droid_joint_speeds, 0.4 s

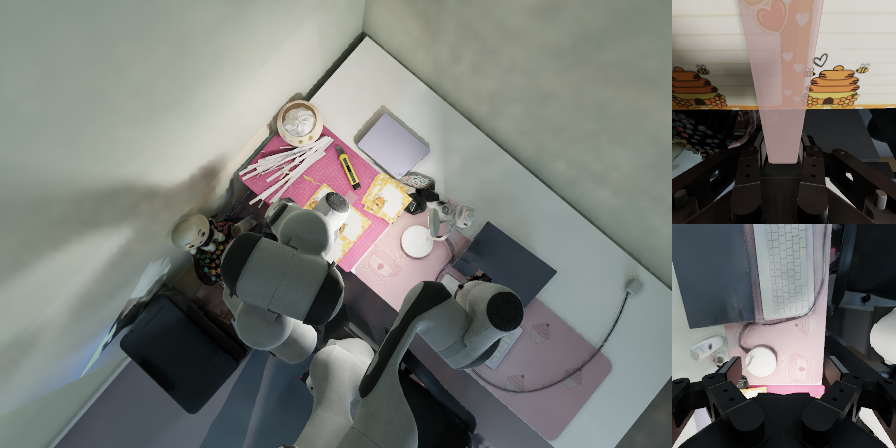R joints -3 -40 -4 -154 -3 114 40, 332 -176 310, 1 1 -100, -100 0 -1, 85. L joints -2 7 17 -172 11 145 -41, 129 195 9, -57 0 -82, 0 -100 0, 32. Camera 207 111 1483, 5 4 -100, 65 -76 0

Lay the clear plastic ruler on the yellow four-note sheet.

[0.00, 0.00, 0.00, 0.00, 0.00, 0.00, 0.00, 0.00, -0.01, -0.03, 0.00, 0.00, 0.02, -0.03, -0.02, 0.23]
